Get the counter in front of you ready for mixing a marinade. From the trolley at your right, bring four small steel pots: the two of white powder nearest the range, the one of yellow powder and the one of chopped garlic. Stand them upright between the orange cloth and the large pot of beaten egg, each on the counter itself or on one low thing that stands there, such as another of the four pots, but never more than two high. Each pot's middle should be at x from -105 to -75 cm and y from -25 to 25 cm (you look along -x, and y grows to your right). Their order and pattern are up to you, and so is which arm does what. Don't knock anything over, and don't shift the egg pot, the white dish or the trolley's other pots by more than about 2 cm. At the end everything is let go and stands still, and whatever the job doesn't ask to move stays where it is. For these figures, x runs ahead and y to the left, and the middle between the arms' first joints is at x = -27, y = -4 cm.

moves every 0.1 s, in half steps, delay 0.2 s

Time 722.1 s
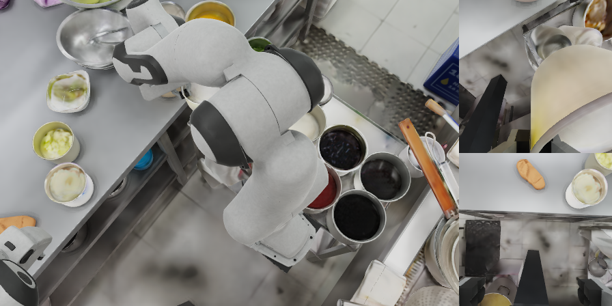C573 R388745255501600501560499580078e479659184 L464773371529587460589490543005e507656315

L389508490494486502495
L389506490494488502495
L387508488494488502495
L387510488494488502495
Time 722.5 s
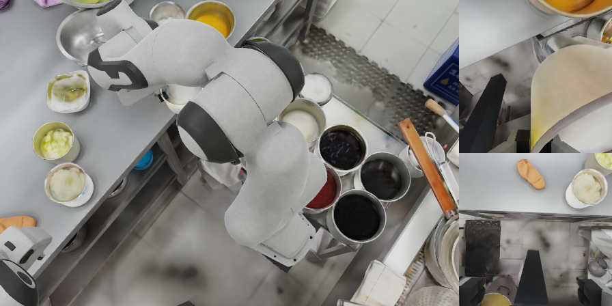C573 R388745255501600501560499580078e479659184 L449773369533587463585489551005e501659318

L387510488494488502495
L390520489494486502495
L390530489494486502495
L394536490494486502495
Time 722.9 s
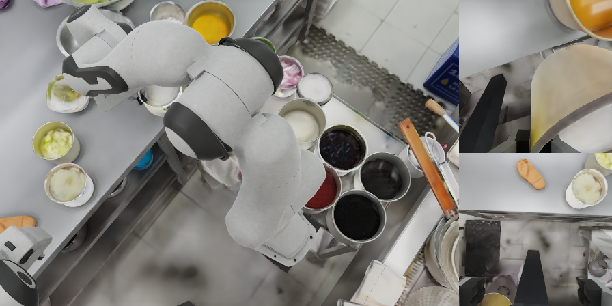C573 R388745255501600501560499580078e479659184 L435774367535587465581490558005e494663322

L404554493494488499495
L412568494494490499495
L422578496494490499495
L436590498496492501495
